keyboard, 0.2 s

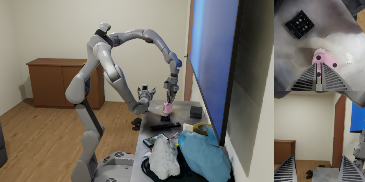R 78 637 1792, 10 0 99, 99 -3 -10, 119. L 276 786 1881, -7 99 8, -69 -11 72, 12. Base. Camera 887, 0 34 94, 100 0 0

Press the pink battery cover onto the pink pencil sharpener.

L> x8
